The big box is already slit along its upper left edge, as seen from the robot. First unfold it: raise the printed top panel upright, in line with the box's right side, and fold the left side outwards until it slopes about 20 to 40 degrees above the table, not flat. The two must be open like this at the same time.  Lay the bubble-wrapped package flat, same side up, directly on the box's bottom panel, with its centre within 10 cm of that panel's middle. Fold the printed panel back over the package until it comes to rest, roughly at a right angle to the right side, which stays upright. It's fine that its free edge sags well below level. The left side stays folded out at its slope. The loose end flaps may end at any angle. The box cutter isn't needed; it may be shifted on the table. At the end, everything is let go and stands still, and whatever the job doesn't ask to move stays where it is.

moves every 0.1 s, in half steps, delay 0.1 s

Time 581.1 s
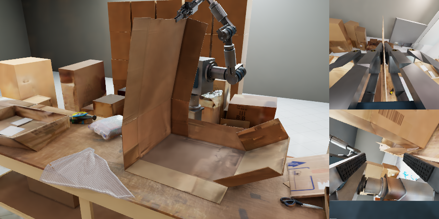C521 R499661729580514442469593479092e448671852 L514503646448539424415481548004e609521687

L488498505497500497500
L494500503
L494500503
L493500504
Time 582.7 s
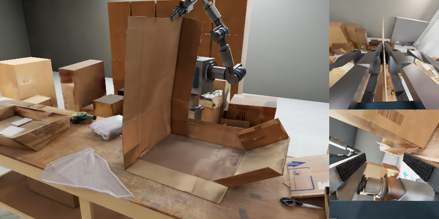C521 R499661729580514442469593479092e448671852 L508502649450540423414486549004e599524696

L499500501
L496500501499498499500
L496502501
L496502501
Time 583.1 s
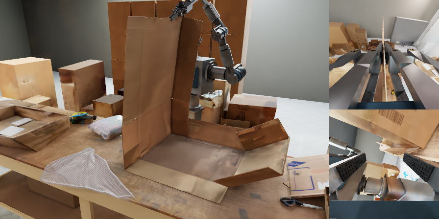C521 R499661729580514442469593479092e448671852 L507502650450540423414487549004e598524698

hold
hold
hold
hold
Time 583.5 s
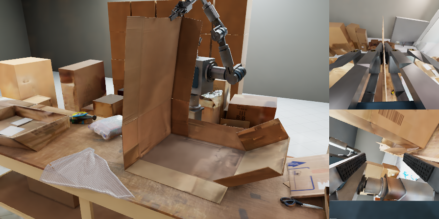C521 R499661729580514442469593479092e450672852 L507501650450539423414487549004e597524699

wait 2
R503498494499502499500e510504502
R510494481497508494500e531518502
R516488461495518488500e561530502
R514482447494528484500e592540503
R502478439495536480500e621542506
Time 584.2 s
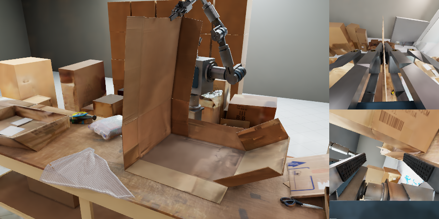C521 R501659723575508434472594480092e458675853 L507501650450539423414487549004e597524699

R471474435496548474500e650534511
R434486441500560470500e672520515
R393510462507568469500e684498519
R356536490513576470500e692476516
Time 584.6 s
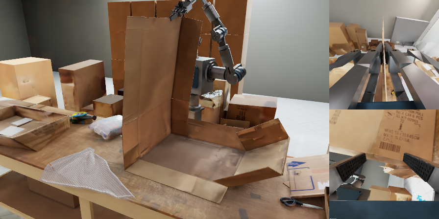C521 R487656709537495407486598489092e495679856 L507501650450539423414487549004e597524699

R334572531523580474500e688452514
R330600575528580477500e674432508
R343620615532574482500e654420501
R369622642535566485500e628418495
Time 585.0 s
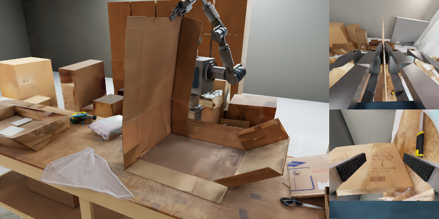C521 R452675723480512403503599512092e530669857 L507501650450539423414487549004e597524699

R400606644533554489500e600426491
R436582623527540492500e570442488
R468548578516522494500e540464494
R489516529506508497500e513488496
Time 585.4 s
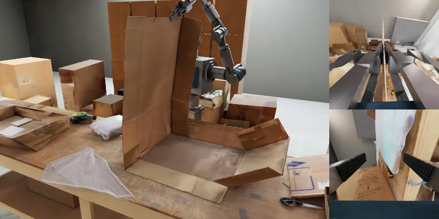C521 R437692746454531417515595527092e547657856 L507501650450539423414487549004e597524699

R498504504
hold
hold
hold
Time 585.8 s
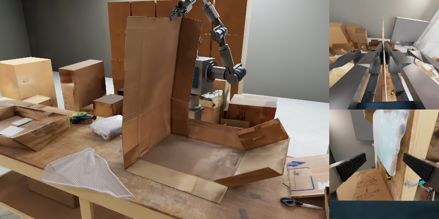C521 R436693749452533418516594529092e548656856 L507501650450539423414487549004e597524699

R495504491
R490510482
R488510478e470524514
R487510477e465524521
R488512478
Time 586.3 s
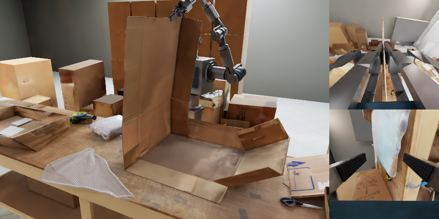C521 R434695745452533419517594528092e545659856 L507501650450539423414487549004e597524699

R487512479
R486510478
R486508478e475522499
R487508477e473520503
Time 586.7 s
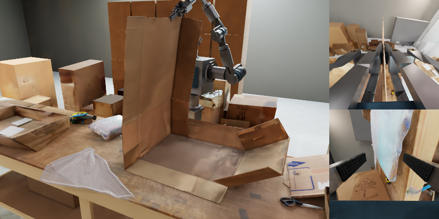C521 R431698740452533419517594528092e541664854 L507501650450539423414487549004e597524699

R488510478
R487510479
R486510478
R487508477
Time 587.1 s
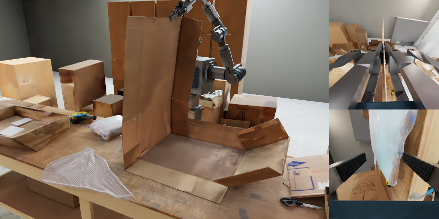C521 R427700736452533419516594529092e536668852 L507501650450539423414487549004e597524699

R487508477e476518492
R486508478e475518496
R491504484
R496500493500500500460
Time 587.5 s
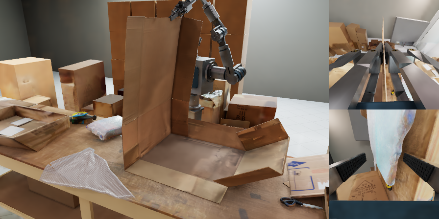C521 R426702731452533418517594528092e533671849 L507501650450539423414487549004e597524699

R499500499500500500460
R500500500500500500460
R500500500500500500460
R500500500500500500460
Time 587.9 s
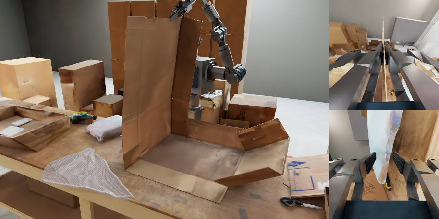C521 R426703731453534419517594529041e533671849 L507501650450539423414487549004e597524699

R500500500500500500465
R500500500500500500467
R500500500500500500467
R500500500500500500467
R504500510
R507500523
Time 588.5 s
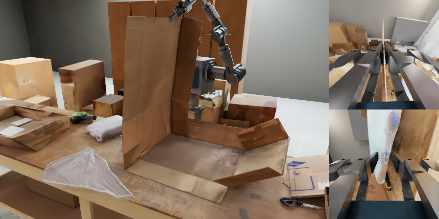C521 R426702731453533418517594529033e533671849 L507501650450539423414487549004e597524699

R508502527
R507502526
R507502526e497486538
R508502527e495484539
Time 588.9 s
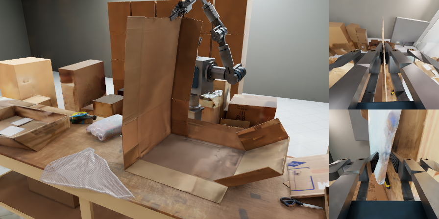C521 R427702736452533419516594529032e533669855 L507501650450539423414487549004e597524699

R508502527
R507502526
R507502526500498500490
R508502527
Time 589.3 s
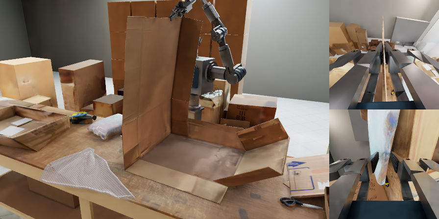C521 R428702742453533418517594528031e533665862 L507501650450539423414487549004e597524699

R508502527
R507500526
R503500516
R504502513
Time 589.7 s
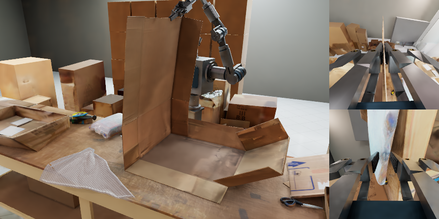C521 R430702747453533418517594528030e533661869 L507501650450539423414487549004e597524699

R505502517
R506500519
R505500517
R505502514
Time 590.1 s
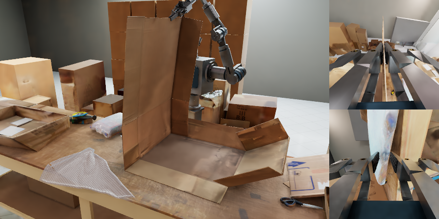C521 R431703750453533418517594528029e534659871 L507501650450539423414487549004e597524699

R505502514
R504500510
R502500509
R502500509
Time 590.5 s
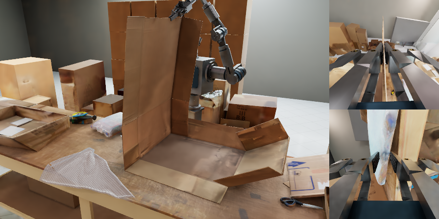C521 R432703753453533418517594528028e535657873 L507501650450539423414487549004e597524699

R504500510
R502502509
R501502507
R501500507
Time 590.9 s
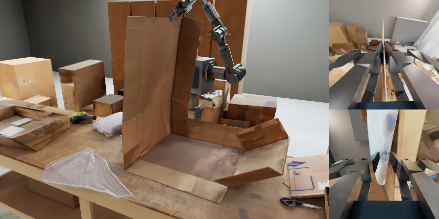C521 R432703755453533418517594528027e536656873 L507501650450539423414487549004e597524699

R503500506
R503500506
R503500506
R501500504
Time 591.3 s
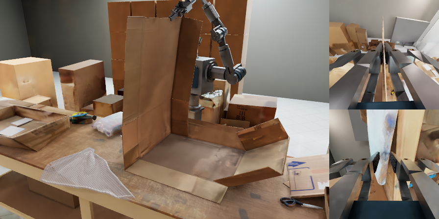C521 R433703756453533418517594528027e537655874 L507501650450539423414487549004e597524699

R501500504
R501500504
R501500504
R500500506
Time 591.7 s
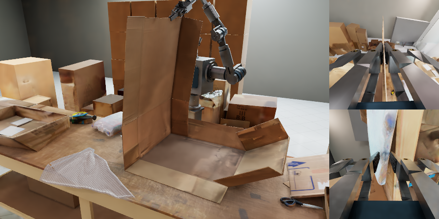C521 R433703757453533418517594528026e537654874 L507501650450539423414487548004e597524699

R503500506501498501490
R503500506
R501500504
R501500504
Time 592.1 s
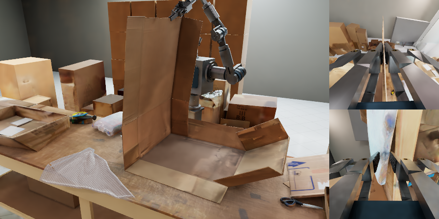C521 R433703758454533418517594528026e538653874 L507501650450539423414487548004e597524699

hold
R500500500501498501540
R500500500501498501540
R500500500500500500540
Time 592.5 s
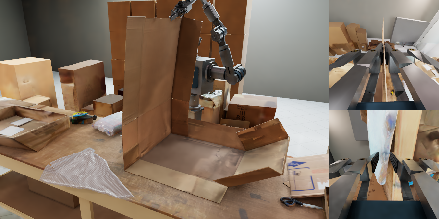C521 R433703759454533418517594529050e538653874 L507501650450539423414487548004e597524699

R500500500500500500540
R500500500500500500529
R500500500500500500517
R500502500500500500506
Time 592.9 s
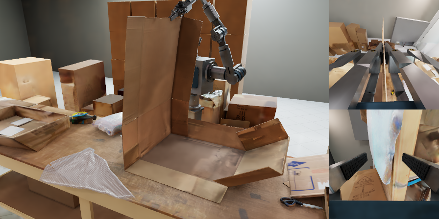C521 R433703759454533418516594529089e538653874 L507501650450539423414487548004e597524699

hold
hold
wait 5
R496504496493512504500
R492508488487522509500
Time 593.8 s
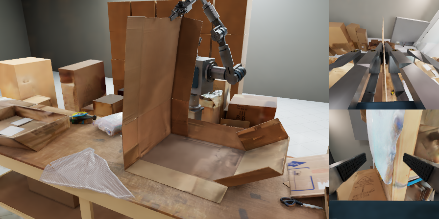C521 R433704759450531419514595528091e542653868 L507501650450539423414487548004e597524699

R492510485483528508500
R492510485483528508500
R487506485487520504500e527502425
R487504482491512502500e500510479
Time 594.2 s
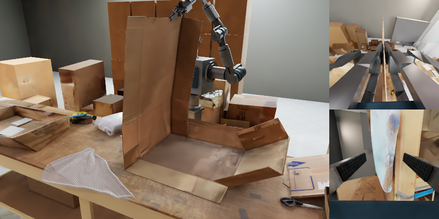C521 R432706756437521425512598517091e555653847 L507501650450539423414487548004e597524699

R488504484494508503500
R488502489494508500500
R489500488
R491500490e483514523
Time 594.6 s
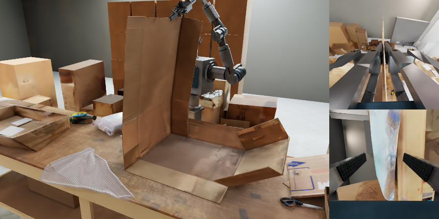C521 R429706753432517429511599512091e555655842 L507501650450539423414487548004e597524699

R490500492e480516534
R493500490
R490500492
R493500493
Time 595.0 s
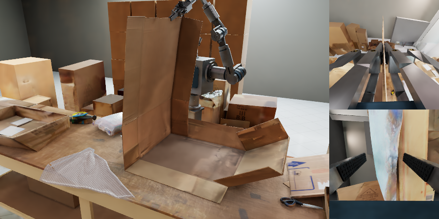C521 R427706751431517429512599512091e552657845 L507501650450539423414487548004e597524699

R495500494e485510519
R495500494e483510523
R496500496
R496500496
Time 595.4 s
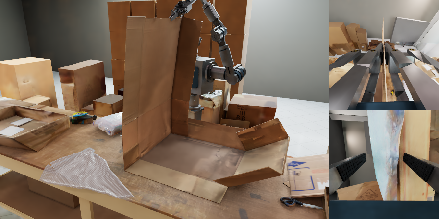C521 R426707750431517429512599512092e550659847 L507501650450539423414487548004e597524699

R496500496
R496500496
R497500497e489506515
R497500497e486506518
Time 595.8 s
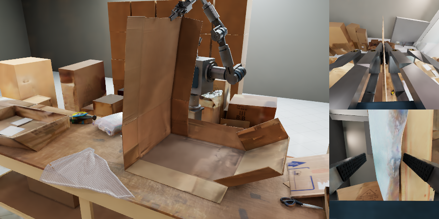C521 R425706749431517429512599512092e549659847 L507501650450539423414487548004e597524699

R497500497
R497500497
R496500496
R496500496
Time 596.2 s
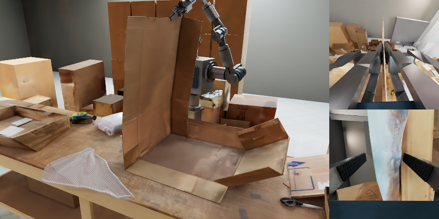C521 R424707748431517429512599512092e547660849 L507501650450539423414487548004e597524699

R497500497
R496500498
R497500497
R497500497
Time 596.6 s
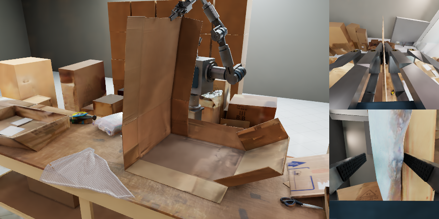C521 R423706748431516429511599512092e547661849 L507501650450539423414487548004e597524699

R499500499500500500460
R500500500500500500460
R500500500500500500460
R500498500500500500460e497500506
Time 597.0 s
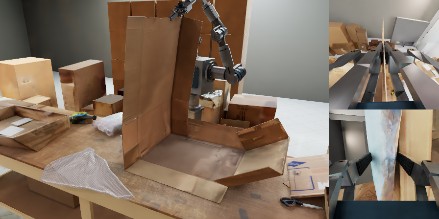C521 R424708748431518430513598513064e547661849 L507501650450539423414487548004e597524699

R503496500499500501460
R503498500499500501460
R500498500500500500460
hold
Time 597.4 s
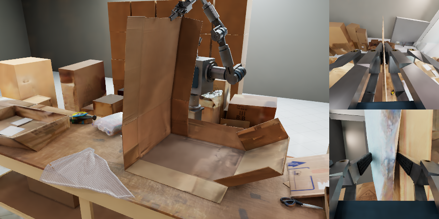C521 R424708749431517430512598513063e547661850 L507501650450539423414487548004e597524699

hold
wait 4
R500488500499500501490
R500476500496500504490
R500472500496500504490
